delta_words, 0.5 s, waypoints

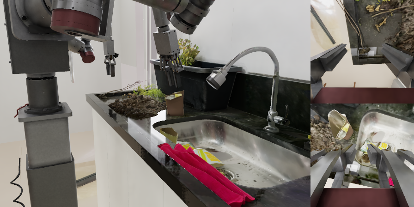R 74 167 1024, 21 96 16, 64 -1 -77, 28. L -249 206 1499, 4 100 -2, 39 -3 -92, 82. Camera 326, 0 24 97, 100 0 0

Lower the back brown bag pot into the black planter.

R right 23 up 23 near 76 tipnear 1 cw 1 tipleft 3 open 1 L right 0 tipaway 0
